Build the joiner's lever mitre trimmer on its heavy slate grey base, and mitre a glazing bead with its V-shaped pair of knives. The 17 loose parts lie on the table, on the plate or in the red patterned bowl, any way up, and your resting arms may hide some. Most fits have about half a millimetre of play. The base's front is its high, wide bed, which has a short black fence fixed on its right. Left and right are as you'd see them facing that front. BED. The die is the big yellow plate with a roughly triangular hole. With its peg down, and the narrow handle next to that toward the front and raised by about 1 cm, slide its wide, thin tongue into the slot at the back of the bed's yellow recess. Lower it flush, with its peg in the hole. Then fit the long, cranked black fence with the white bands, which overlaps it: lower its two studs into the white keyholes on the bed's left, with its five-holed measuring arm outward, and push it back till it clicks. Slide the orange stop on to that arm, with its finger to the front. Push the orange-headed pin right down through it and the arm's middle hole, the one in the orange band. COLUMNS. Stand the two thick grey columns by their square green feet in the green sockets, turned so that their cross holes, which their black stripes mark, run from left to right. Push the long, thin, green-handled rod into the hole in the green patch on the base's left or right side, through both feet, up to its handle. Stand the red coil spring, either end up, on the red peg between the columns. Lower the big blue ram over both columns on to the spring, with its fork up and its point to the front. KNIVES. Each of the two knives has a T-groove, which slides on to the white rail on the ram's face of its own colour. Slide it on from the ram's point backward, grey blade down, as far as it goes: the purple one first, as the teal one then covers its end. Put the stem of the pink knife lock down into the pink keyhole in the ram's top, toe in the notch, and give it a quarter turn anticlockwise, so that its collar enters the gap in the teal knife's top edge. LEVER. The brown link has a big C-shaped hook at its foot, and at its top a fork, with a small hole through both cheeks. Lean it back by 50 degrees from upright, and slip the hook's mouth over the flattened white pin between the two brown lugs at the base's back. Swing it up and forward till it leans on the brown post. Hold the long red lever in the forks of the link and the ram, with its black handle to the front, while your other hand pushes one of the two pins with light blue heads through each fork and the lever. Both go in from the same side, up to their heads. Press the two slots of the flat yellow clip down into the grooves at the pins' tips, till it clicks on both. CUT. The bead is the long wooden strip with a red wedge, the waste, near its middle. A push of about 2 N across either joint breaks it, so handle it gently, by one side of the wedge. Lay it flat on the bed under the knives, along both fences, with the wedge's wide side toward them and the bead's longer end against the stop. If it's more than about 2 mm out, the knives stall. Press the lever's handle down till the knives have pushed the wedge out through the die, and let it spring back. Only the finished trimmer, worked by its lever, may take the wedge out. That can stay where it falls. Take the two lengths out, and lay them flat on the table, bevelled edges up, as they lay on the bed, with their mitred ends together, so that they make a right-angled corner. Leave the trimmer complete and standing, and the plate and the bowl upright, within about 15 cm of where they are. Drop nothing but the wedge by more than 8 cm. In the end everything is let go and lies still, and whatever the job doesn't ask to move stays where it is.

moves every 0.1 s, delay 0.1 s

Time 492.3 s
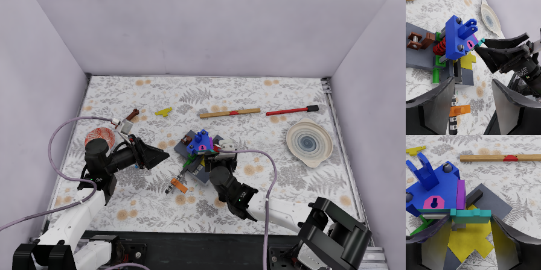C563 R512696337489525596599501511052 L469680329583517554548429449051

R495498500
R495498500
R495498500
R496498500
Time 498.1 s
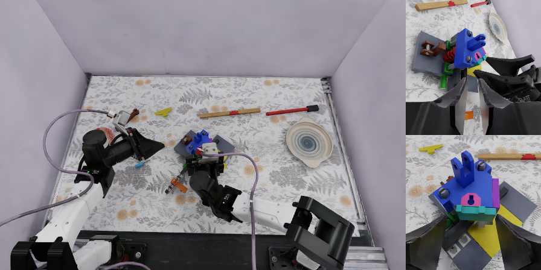C563 R498695332486526595599502514065 L465677337576523560556429456015

R515487495502505498500 L472517529491485513500
R522485504502507497500 L469518526491485515500
R524484509503508496500 L466520525490485516500
R524485509503508496500 L470516521492487514500
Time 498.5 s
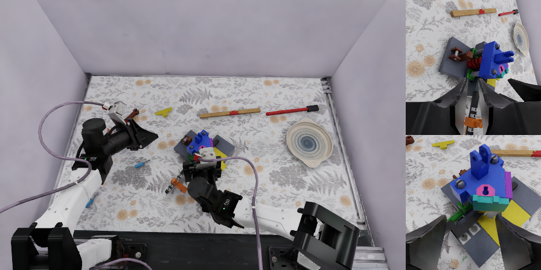C563 R496694328481527594598504518065 L458681347564537568569433472015

R522480512503506496500 L466518521491487516500
R521476515502504496500 L463521518490487517500
R520477515503504496500 L469516516492489515500
R520474518503502496500 L464519515490489516500
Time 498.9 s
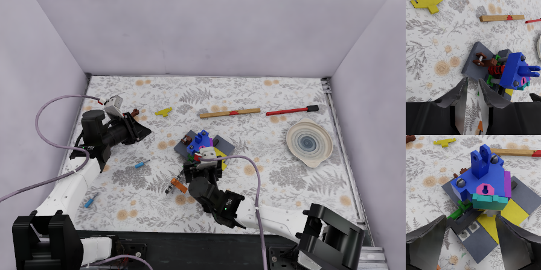C563 R496692327479529593598503521065 L450686354549550571580441486015

R520472521504501495500 L461521512488489518500
R520472523504497493500 L454522512486488521500
R520470525504495493500 L450524510485487523500
R519471525505492493500 L449525503484488523500
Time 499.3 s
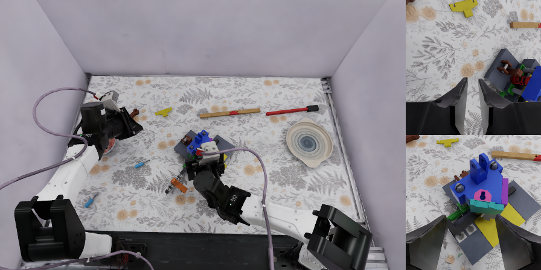C563 R497690329474531591596502527065 L440691359533563570588453500015

R519472524506490492500 L450525500483490523500
R518474523507488492500 L451523496483491522500
R518476522508487492500 L454520494483493521500
R519478520510486492500 L458517491484494520500
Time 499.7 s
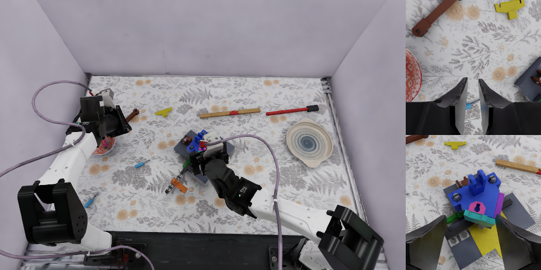C563 R499686333462532587592500540065 L428698361513577562595472515015

R520480519511485492500 L461515490485495519500
R521481517513485492500 L464513489486496517500
R521481516515485493500 L465512489486496516500
R520480515517485494500 L466511489486497515500
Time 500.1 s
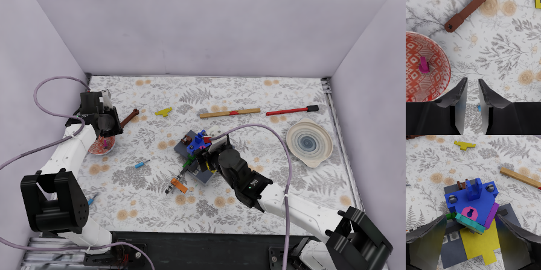C563 R501685336449533579583495556065 L419702360499585553597488522015

R520479515518485495500 L468510489487497515500
R520477514520485495500 L471509488487498514500
R521476513522485496500 L473507488488498513500
R522475511524485496500 L476505490489499511500
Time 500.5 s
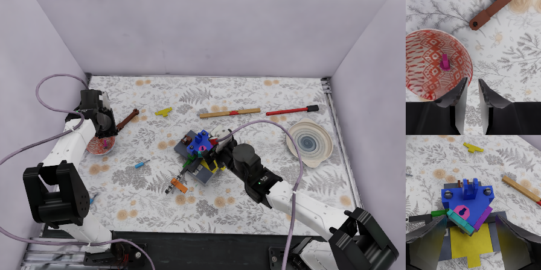C563 R504684337436529571571488569065 L412706359487589544597501525015

R522475510525485496500 L477505490490499511500
R523475508526485496500 L479505490491499510500
R523476506528485497500 L480505490491499509500
R524477503529485497500 L482506491492499508500
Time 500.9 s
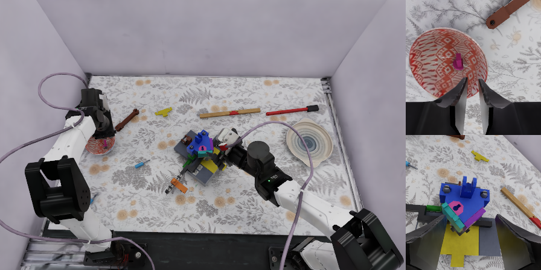C563 R508683337424523561557477579065 L407707358480591538596510525015

R524479502530485497500 L483507492493499508500
R524479500532485497500 L486505493494500506500
R525480498533486497500 L489503494495500505500
R525483495534486497500 L491501495496500504500
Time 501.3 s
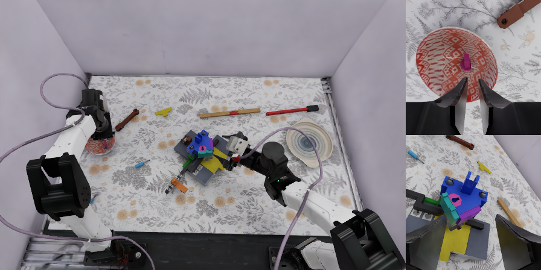C563 R512682335414514549541463583065 L405709357476591534596515525015

R526486493534487497500 L492500495497500504500
R525489491534488497500 L493499496497500503500
R525494490533489497500 L493499496497500503500
R524498491530491497500 L494500496497500503500
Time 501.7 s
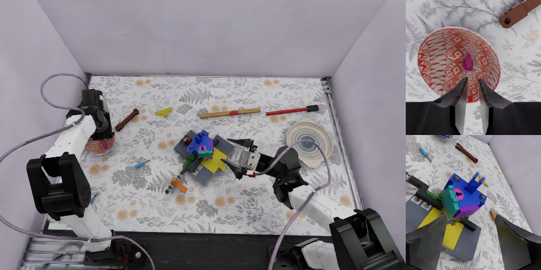C563 R517681330407506535526444579065 L404710356475591533595517525015

R523502492528492497500 L495500497
R521505494524495498500 L498500498
R519505495522497498500
R516503499518500499500
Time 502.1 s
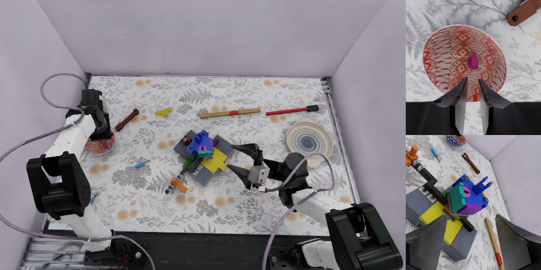C563 R521684324403502523515431570065 L402710355473591531595520525015

R515502502515502499500
R514502505513504500500
R515505506511505499500
R514505507510507499500
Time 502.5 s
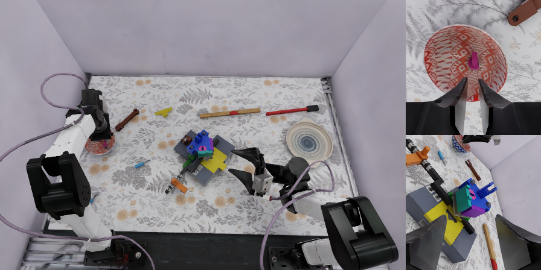C563 R522685321401500516511425565065 L402709355473591531595520525015

R514505509509507500500
R514506510508508500500
R514508510506508500500
R514504511506509500500
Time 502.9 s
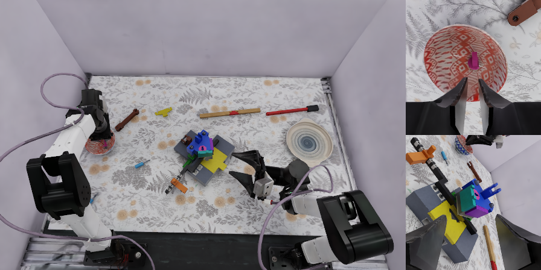C563 R522688319401500514509423563065 L402709355473591531595520525015

R513500512506509500500
R513499513506509500500
R513501514505510499500
R513501514504510499500
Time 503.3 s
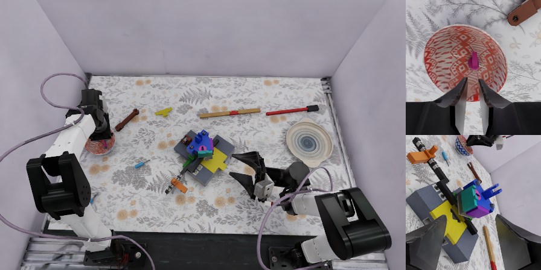C563 R522688319401499513509421561065 L402709355473591531595520525015

R513502514503510499500
R511502513502509500500
R507501510502507500500
R503500506501504500500
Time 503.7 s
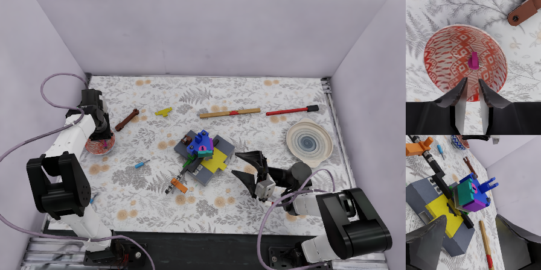C563 R525689321402499518512420559065 L402709355473591531595520525015

R501499503
hold
hold
hold
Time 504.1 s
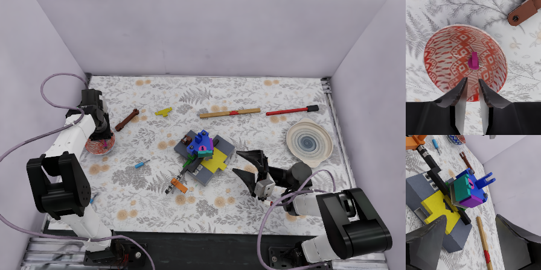C563 R525689322402499522513419557065 L402709355473591531595520525015

hold
L499504502502499500500
L498509504504499500500
L497513505506499501500
L497518503506498501500
L496519502504498500500
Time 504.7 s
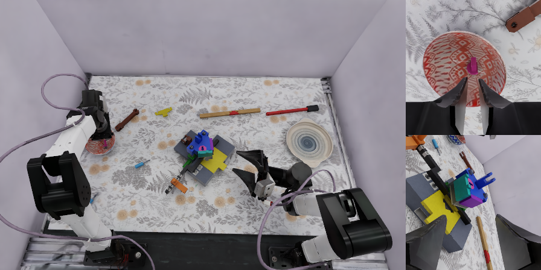C563 R525689322402499522513419557065 L402711357472590534595520525015

L495515504504499500500
L495511505503499500500
L495513502
L496514500
